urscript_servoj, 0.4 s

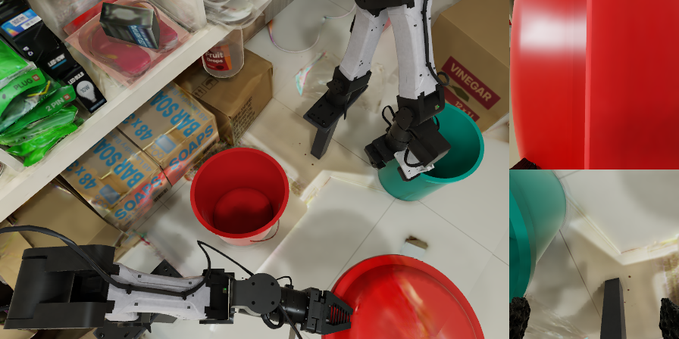R joints 162 88 38 -40 -6 1, -207 -319 318, -3 -10 -99, 35 93 -11, 86. L joints -138 83 28 49 11 92, -333 117 514, -86 -50 -11, 9 6 -99, 42. Camera -217 237 1163, 27 -31 -91, -75 -66 0
servoj([2.8236, 1.5290, 0.6611, -0.7041, -0.1127, 0.0259]) # right
rq_move(22) # right
servoj([-2.4085, 1.4527, 0.4900, 0.8556, 0.1981, 1.6022]) # left
rq_move(141) # left

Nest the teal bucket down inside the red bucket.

servoj([2.9744, 1.7642, 0.8024, -0.6164, -0.1901, -0.0019]) # right
rq_move(20) # right
rq_move(156) # left
